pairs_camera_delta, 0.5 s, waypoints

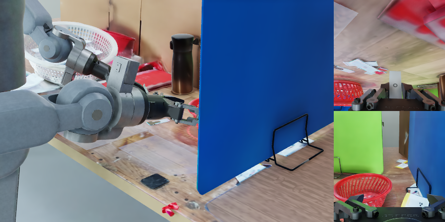R 74 -6 935, 73 1 68, 65 29 -70, 103. L -67 -56 1300, 89 45 11, 8 -38 92, 21. Camera 483, -1 -93 -38

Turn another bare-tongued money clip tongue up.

L: position x=-1 y=+9 z=+4 rotation rx=+0.4 ry=+0.1 rz=+0.2 grip=+14
